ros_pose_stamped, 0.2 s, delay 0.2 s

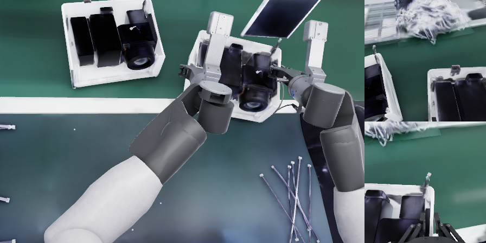R 579 -283 140, 71 -12 -70, -17 -99 0, 14. L 578 -58 134, 71 -14 -69, -18 -98 1, 6. Camera 130 199 877, 37 -25 -90, -10 -97 23
right_pose: {position: {x: 0.5794, y: -0.2829, z: 0.1403}, orientation: {x: 0.918, y: -0.078, z: 0.388, w: 0.034}}
right_gripper: {position: 0.0143}
left_pose: {position: {x: 0.5782, y: -0.0580, z: 0.1345}, orientation: {x: 0.915, y: -0.082, z: 0.394, w: 0.040}}
left_gripper: {position: 0.0064}

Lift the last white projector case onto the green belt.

right_pose: {position: {x: 0.6325, y: -0.2835, z: 0.1428}, orientation: {x: 0.920, y: -0.032, z: 0.391, w: 0.017}}
right_gripper: {position: 0.0000}
left_pose: {position: {x: 0.6091, y: -0.0604, z: 0.1340}, orientation: {x: 0.918, y: -0.039, z: 0.395, w: 0.022}}
left_gripper: {position: 0.0000}
